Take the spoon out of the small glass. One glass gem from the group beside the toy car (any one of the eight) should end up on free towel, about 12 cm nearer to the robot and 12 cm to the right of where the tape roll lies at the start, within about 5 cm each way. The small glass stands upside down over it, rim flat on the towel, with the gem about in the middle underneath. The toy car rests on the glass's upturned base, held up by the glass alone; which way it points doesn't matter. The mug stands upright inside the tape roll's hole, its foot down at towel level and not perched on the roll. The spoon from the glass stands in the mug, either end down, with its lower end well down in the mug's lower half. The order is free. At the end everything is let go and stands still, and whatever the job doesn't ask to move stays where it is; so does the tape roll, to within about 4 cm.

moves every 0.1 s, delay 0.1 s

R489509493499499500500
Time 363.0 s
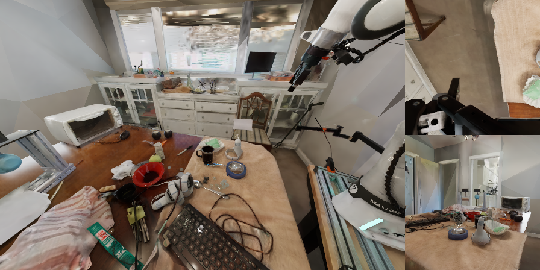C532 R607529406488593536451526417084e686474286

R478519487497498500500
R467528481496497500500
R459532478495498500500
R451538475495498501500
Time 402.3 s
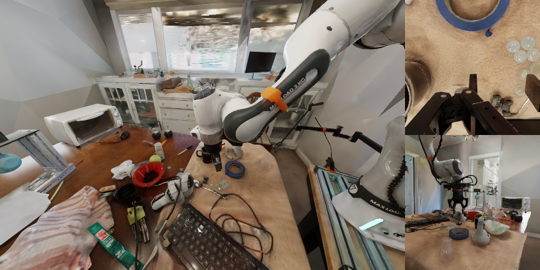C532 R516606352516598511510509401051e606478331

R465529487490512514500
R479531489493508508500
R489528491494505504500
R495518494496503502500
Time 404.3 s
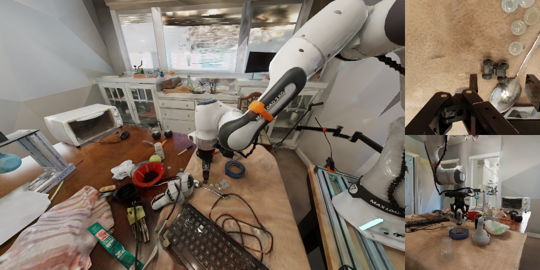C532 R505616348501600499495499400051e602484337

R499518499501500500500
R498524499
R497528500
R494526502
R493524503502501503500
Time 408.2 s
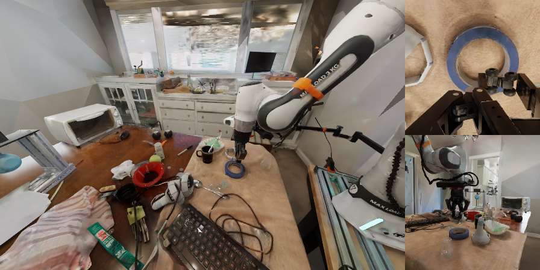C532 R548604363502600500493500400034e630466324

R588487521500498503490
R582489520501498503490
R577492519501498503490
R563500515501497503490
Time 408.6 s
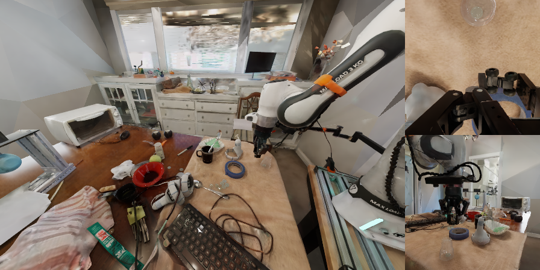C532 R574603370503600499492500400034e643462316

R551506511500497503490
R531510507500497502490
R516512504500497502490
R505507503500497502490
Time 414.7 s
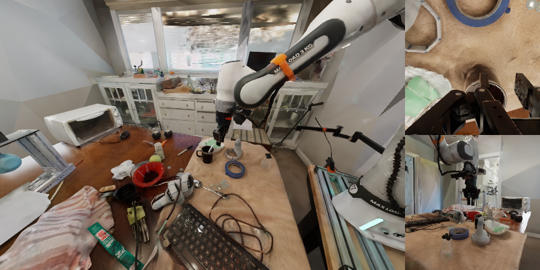C532 R520589375496600501442499418030e621471332

R444534516499511495500
R459541513499508495500
R475538509500505495500
R486531505500504495500
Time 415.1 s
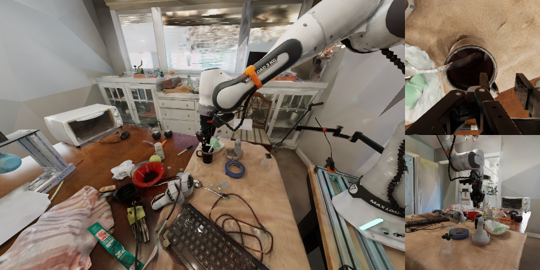C532 R504596379497600499435497424030e609480341

R493519503501503496500
R496510502501502497500
R497505502502502497500
R498504502502502497500
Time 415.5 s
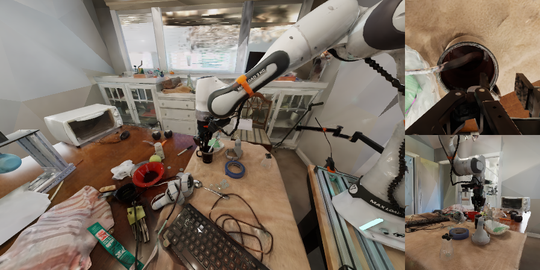C532 R502601380498600498434497425030e605484343

R499505501502502497500
R499505501501502497500
R499505500501501497500
R500504500
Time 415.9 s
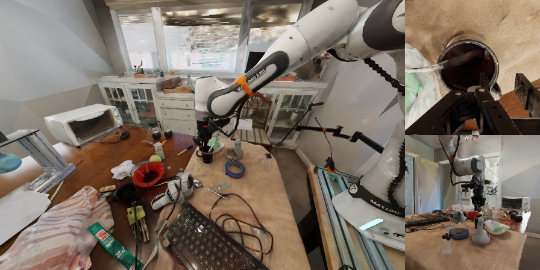C532 R502601380499600500434499425030e605485343

R500503500
hold
hold
hold
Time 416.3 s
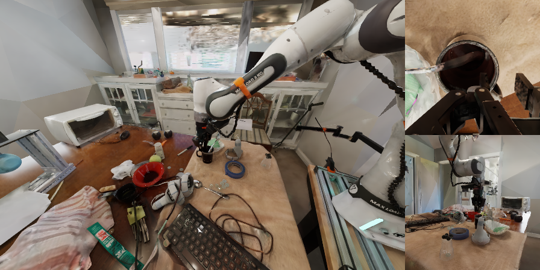C532 R502603380500600500433500426030e603486343

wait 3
R501508500
R502516501
R502524501
R501529501
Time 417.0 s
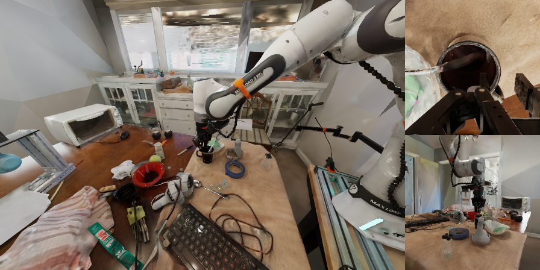C532 R502604380501600500433501426030e603486344

R498526501
R496522501
R497513499
R498507498501500503500
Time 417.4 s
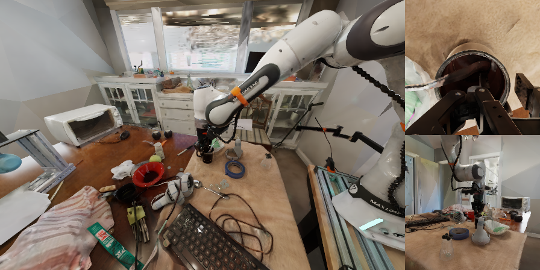C532 R503611380503600499433501425030e601489345

R498502498501501503470
R498501499501501503470
R498501499501500503473
R499501499501500503482
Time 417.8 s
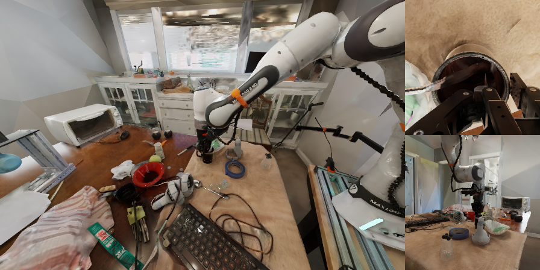C532 R503612380503600499433501425014e600489345

R499501500501500503490
R500502499501500502494
R501502499501500502494
R500502499500500502494
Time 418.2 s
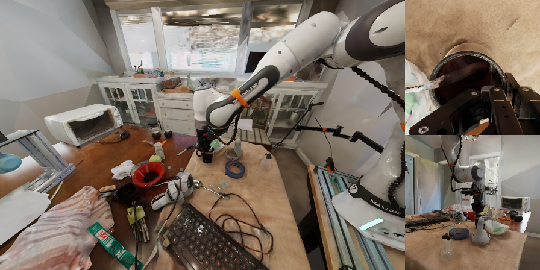C532 R503612380502600499433501426007e601489345

hold
hold
R500502500
R500502500
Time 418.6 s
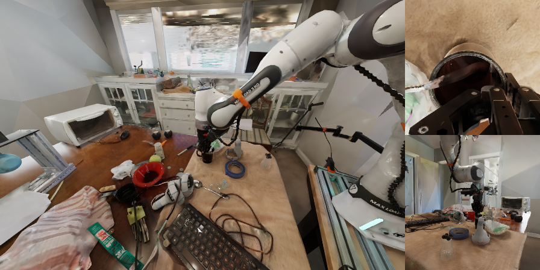C532 R503612380500600500433500426007e601488344

R500489499
R501477499
R506465496
R512453493500500499494
R532452482
R551455471500500497494
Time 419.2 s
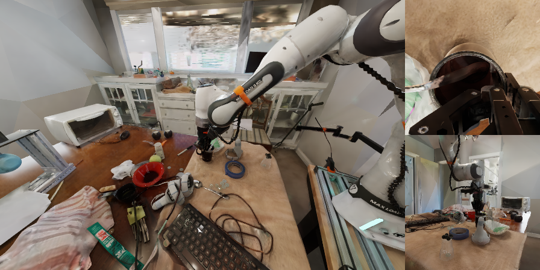C532 R503607380499600501433500426007e603486343

R571466461500500495494
R582474456501500495494
R582481457502500497494
R578484459502501498494
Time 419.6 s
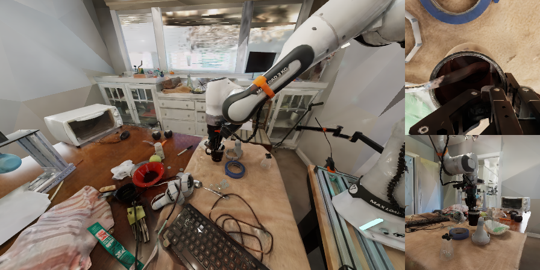C532 R518602371502600502434503425007e613475335

R566490466
R555494472502501499494
R537497482
R522499489
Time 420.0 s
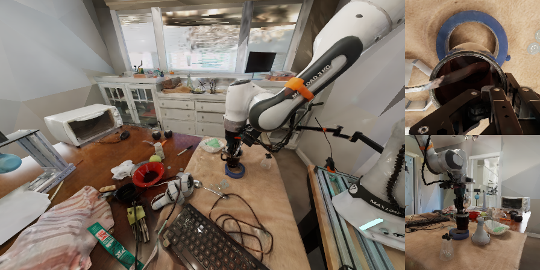C532 R537603361504600504434505425007e624468327

R509496495
R502492498
R498489500
R498488501
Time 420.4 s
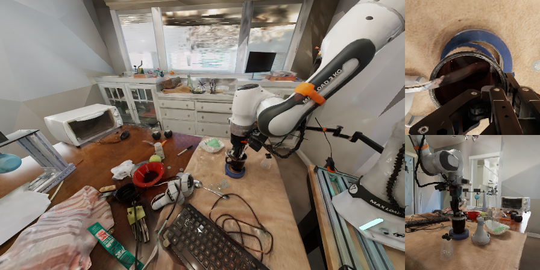C532 R541606359504600504434505425007e626467325

R498488501
R498488501
R498489500
R499490500
R501493501
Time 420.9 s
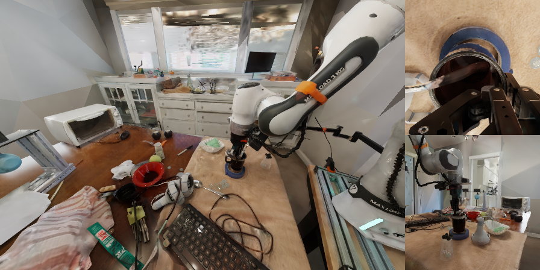C532 R540604359503600505433505426007e627466325

R503497501
R502499501
hold
hold
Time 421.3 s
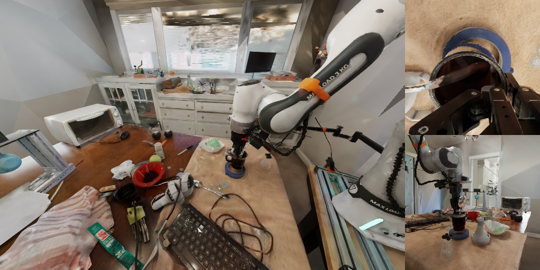C532 R541602359504600505433506426007e628466324

R498501500
R498501500
R498502500
R498502500
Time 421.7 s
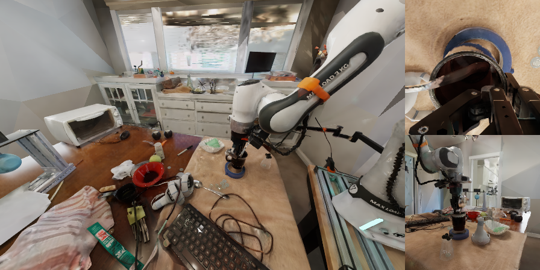C532 R541602359504600505433506426007e628466324

R498502500
R499502499
R499502499
R499502499
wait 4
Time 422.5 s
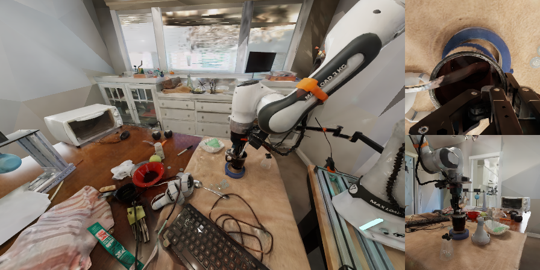C532 R541603359504600504433506426007e627466324

hold
R495505502
R491510503
R490515504
R491519504
R493520504
R494521505
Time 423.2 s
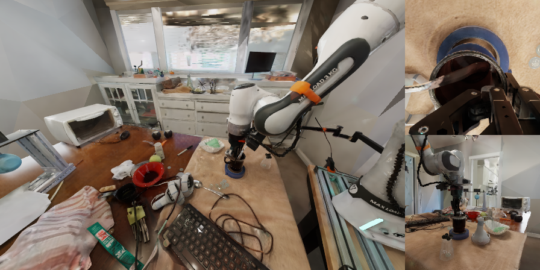C532 R539606359505600503433505426007e624468327

R495519505
R496517506
R498512505503501502494
R499507503503501502494
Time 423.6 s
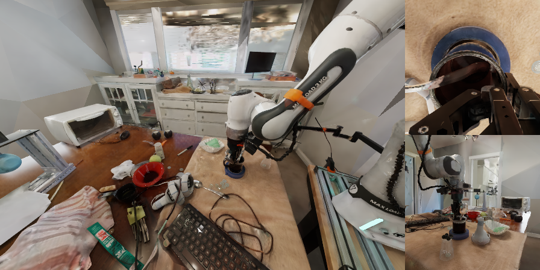C532 R539611359506600502434505425007e621470329

R499504503503501502524
R499502503503500502524
R499502503503500502523
R500502503503500501514
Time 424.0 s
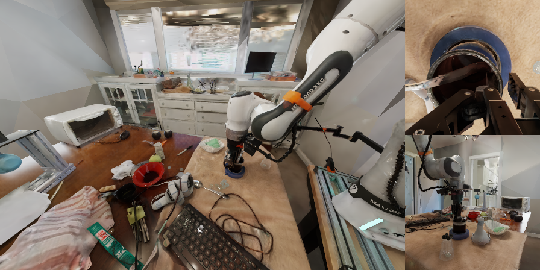C532 R539612359506600502434505425020e621470330

R501503502503500501506
R501503502
R501503501
R502503499
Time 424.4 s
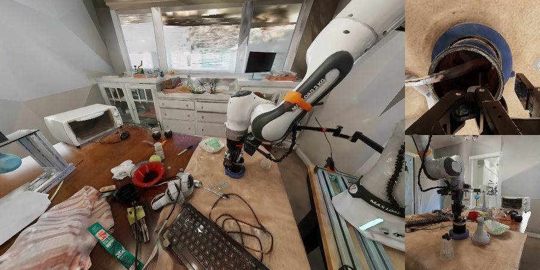C532 R538611360505600504434506425030e620470330

R503503499
R503503499
R502501499
hold
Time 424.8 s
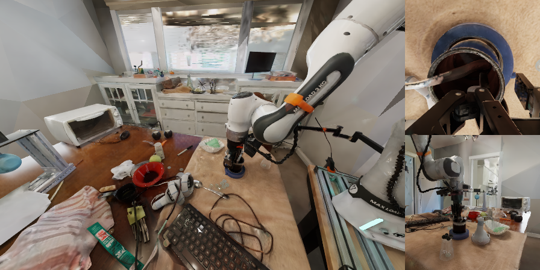C532 R539612360505600505434507426030e620470329

R500487500
R500475500
R498461498
R498450494
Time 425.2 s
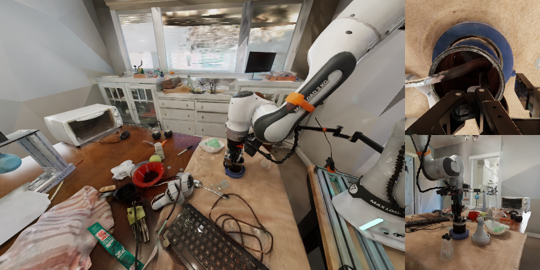C532 R538611360504600505433506426030e622469328

R494446486
R490445480498499498500
R489453478497498498500
R489460478497498498500
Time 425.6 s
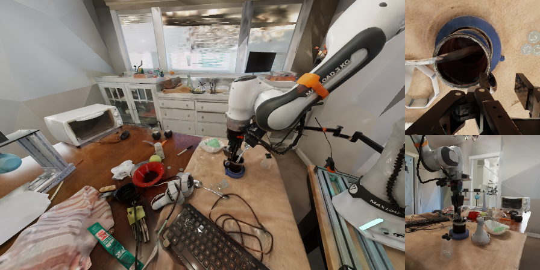C532 R535597358503600507432507427030e627466323

R491471482497498498500
R493478485497499498500
R497486489496499497500
R499491492496500497500
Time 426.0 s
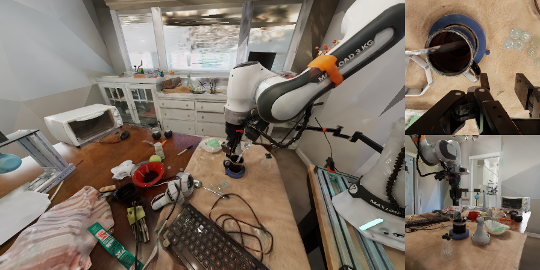C532 R532589354502600507433507426030e630465320

R501493494497500497500
R501494494497500498500
R501495494497500498500
R501495494497500498500
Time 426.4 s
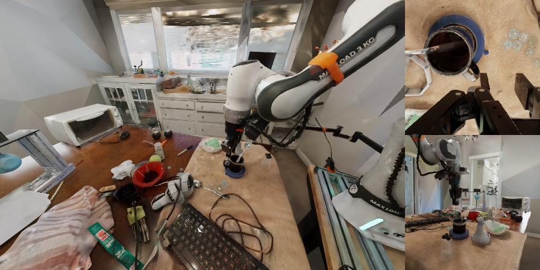C532 R532589353503600507433507426030e630465320

R500495495497499498500
R500496497
R500497500
hold
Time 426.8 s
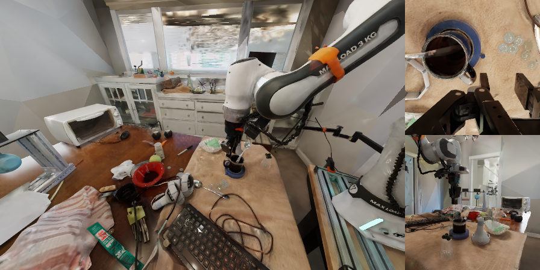C532 R532587352504600505433506426030e630465319

R501501502
R501501502
hold
hold
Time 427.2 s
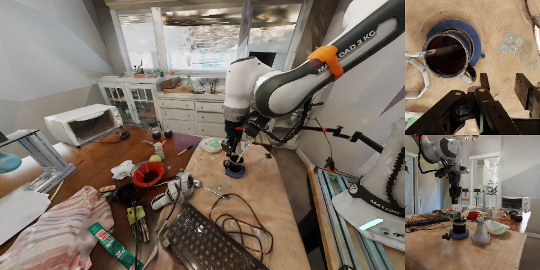C532 R532587352504600504434506426030e630465319

hold
hold
hold
hold
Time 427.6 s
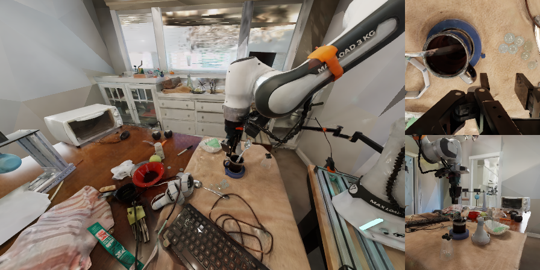C532 R532587352504600504434506425030e630465320

hold
hold
hold
hold
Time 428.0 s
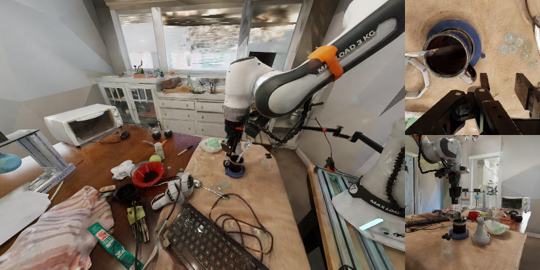C532 R532587352504600504434506425030e630465320

hold
hold
hold
hold
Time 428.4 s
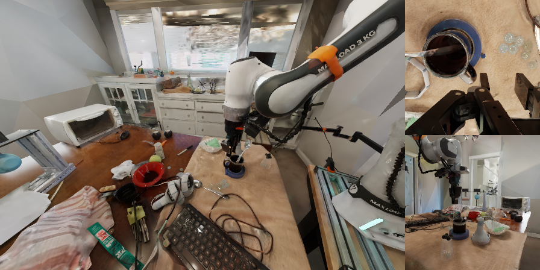C532 R532587352504600504434506425030e630465320

done
